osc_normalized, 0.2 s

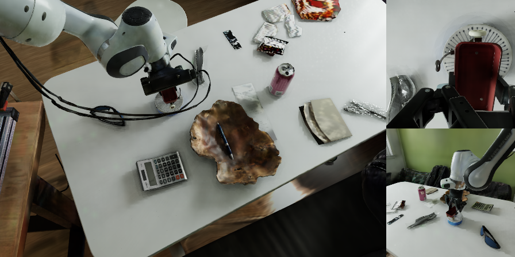R 608 258 79, 14 5 -99, -97 -21 -15, 50. Camera 648 -308 897, 4 45 -89, 100 -8 0

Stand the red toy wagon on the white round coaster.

[-0.001, 0.002, -0.018, 0.000, 0.000, 0.000, 0.79]
